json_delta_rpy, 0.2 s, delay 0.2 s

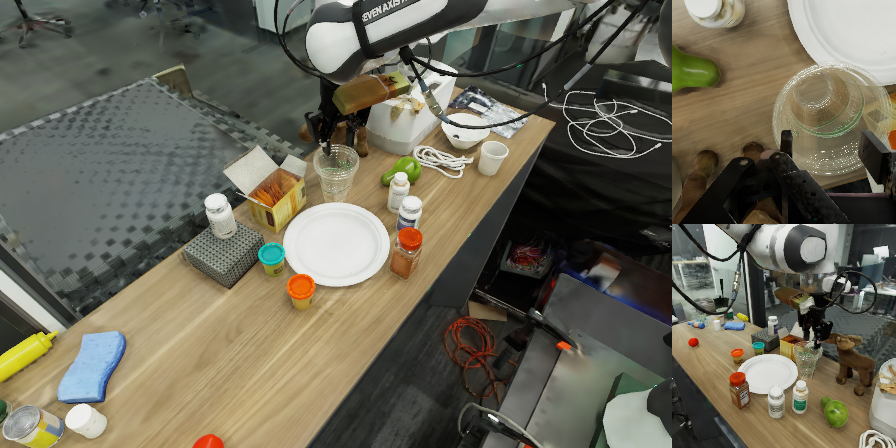R 697 -91 149, 2 0 -100, 31 95 1, 48. Camera 285 415 644, 42 -51 -75, -77 -64 0

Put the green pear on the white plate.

{"arm": {"position": {"x": -14.8, "y": -26.3, "z": -6.0}, "rotation": {"roll": 0.1, "pitch": 0.1, "yaw": -14.0}, "grip": 0.85}}
